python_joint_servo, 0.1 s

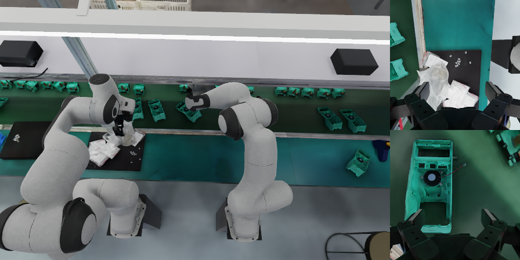R joints 14 36 8 -106 -1 151 -72, 628 -48 69, 12 12 -99, 74 -68 0, 85. L joints 0 -40 -1 -153 1 111 45, 324 304 313, -3 2 -100, -100 1 3, 85. Camera -164 -49 1202, 48 1 -88, 3 -100 1
right.servo_j([0.236, 0.634, 0.143, -1.858, -0.015, 2.639, -1.254])
right.gripper.move(0.085)
left.servo_j([-0.004, -0.702, -0.012, -2.679, 0.011, 1.946, 0.782])
left.gripper.move(0.085)

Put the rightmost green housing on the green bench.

right.servo_j([0.233, 0.639, 0.146, -1.852, -0.015, 2.642, -1.262])
